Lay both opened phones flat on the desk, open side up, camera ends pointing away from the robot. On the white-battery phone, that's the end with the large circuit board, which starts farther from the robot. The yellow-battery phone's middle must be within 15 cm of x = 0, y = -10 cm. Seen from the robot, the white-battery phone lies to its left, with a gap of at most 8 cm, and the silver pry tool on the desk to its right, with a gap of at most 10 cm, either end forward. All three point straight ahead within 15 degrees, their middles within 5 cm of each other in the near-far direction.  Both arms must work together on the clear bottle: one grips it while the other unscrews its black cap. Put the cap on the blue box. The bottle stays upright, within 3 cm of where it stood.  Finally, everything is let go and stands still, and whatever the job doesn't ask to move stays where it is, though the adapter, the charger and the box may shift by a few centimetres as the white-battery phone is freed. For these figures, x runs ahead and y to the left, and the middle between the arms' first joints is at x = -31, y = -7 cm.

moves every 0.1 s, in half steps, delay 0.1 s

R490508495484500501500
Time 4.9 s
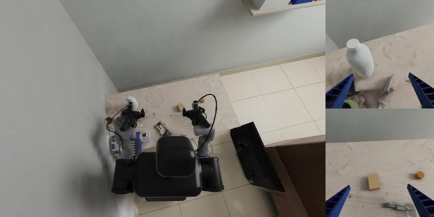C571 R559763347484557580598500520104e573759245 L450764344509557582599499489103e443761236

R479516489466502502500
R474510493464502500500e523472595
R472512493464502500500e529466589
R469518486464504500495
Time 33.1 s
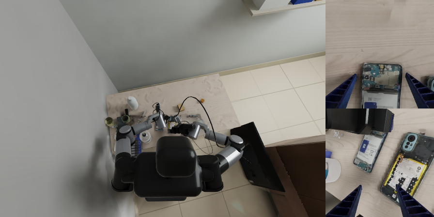C571 R518805308438574526574545550066e615727264 L495819341495591540599501510092e444737283

R450486462523476517513 L498462502
R450484464523478517509e499522474 L500452500e488496503
R450484462523478517513 L497458490498516500500e476494499
R452484468525480517509 L493470480496532500500
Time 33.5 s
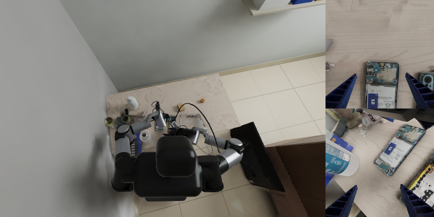C571 R507802301425560526558542570083e615730260 L495810341497592540600501505092e440735284

R454486466525480517513 L487476475494536502494
R456488468525480517509 L493476474494538504494
R461490472527482517513 L491476474494538504493
R463490474529484517509 L491474474494536502500
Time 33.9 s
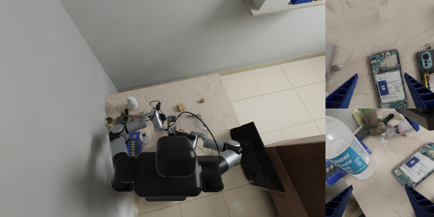C571 R498798295414545525541532585099e613733258 L492805335505593535597503477085e432731285

R465492474529484517505 L491474476494536502495
R465492474529484517500 L493472476494538502500
R467490476529486517500 L489472477494538504495e472486495
R467490478529488517500 L489472475494538504500e474488495
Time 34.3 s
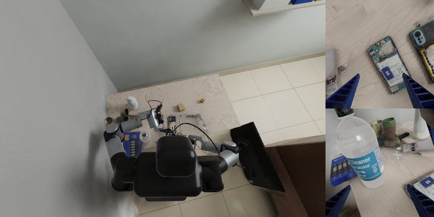C571 R490796290407527523528516595103e610738257 L490799330511595529586505450079e425727285

R469492478529488517500 L488472471494536502494
R471494477529486517500 L487470473494536502500
R483498489516492507500 L488466471494536504495
R496502500 L486466469494536504500
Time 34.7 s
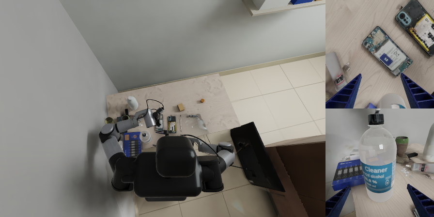C571 R485794285403514519519501598103e606741256 L487793324516597520569504428073e420722284

L486462463494538504495
L482458461494536506500
L482454455496530506494
L482452453496526506500
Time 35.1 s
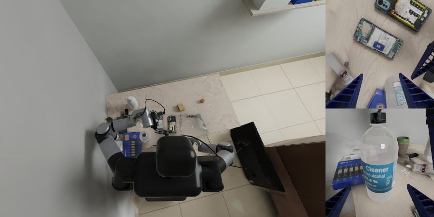C571 R485794285403514519519500598103e606742256 L484785315515598512548503412067e416716285

L484456455496524506500
L484456457498516506500
L481454451500512508500
L481454451500512508500
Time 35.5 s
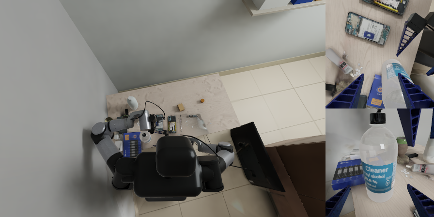C571 R485794286403514519519500598103e606742256 L480776304511599508536503407064e413710285

L488470469500508504500
L486468469500512506494e490454505
L480462459498520508494e490440507
L480462463500522508500
